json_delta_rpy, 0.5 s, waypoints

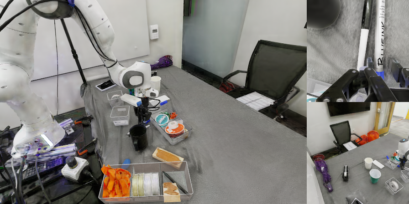R 460 -84 18, -21 -18 -96, -27 96 -12, 30. Camera 260 -731 621, 33 75 -57, 89 -44 -7

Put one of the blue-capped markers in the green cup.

{"arm": {"position": {"x": 0.1, "y": -0.2, "z": 0.3}, "grip": 0.00}}
